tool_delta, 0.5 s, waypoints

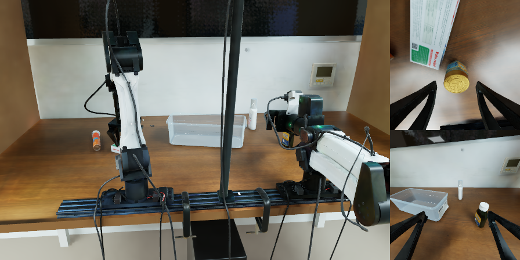R 295 342 981, -19 11 98, 98 5 19, 104. L -250 456 997, 2 100 0, 99 -2 -15, 65. Camera 511, 0 37 93, 100 0 0

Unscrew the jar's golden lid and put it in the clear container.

R500500500 L503499502503500503499
